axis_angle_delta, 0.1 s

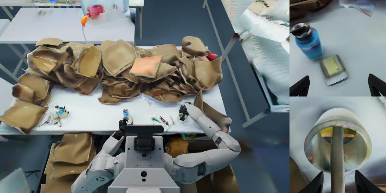R 547 -381 108, 17 -9 -98, 40 92 -1, 43. L 443 158 120, 79 -25 -56, -31 -95 -1, 80. Camera -84 -6 1497, 50 1 -86, 1 -100 0

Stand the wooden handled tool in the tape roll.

right position: -0.6 0.2 4.3; rotation: -0.26 -0.87 -0.41 0.4; gripper: 4.4
left position: 0.0 0.0 0.0; gripper: 8.0
